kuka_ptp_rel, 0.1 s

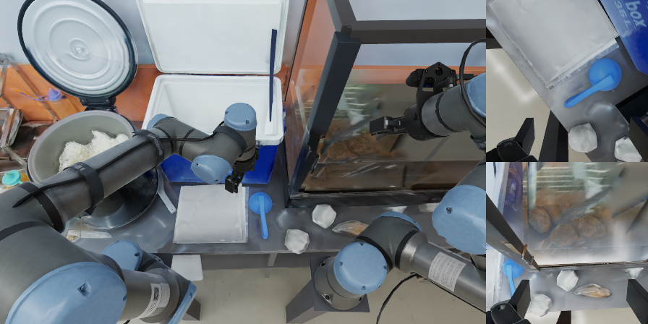R joints -51 -34 -113 -99 74 35, 262 -360 610, 48 2 -87, 0 -100 -3, 88. L joints -120 -81 -124 -65 90 -88, 273 -4 343, 1 -1 -100, 85 -53 1, 87. Camera -181 -18 1159, 54 2 -84, 2 -100 -1

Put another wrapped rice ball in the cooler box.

L: PTP_REL {A1 -2.92, A2 -2.50, A3 -1.15, A4 3.56, A5 -0.19, A6 -3.75}
L: GRIP(87.3)
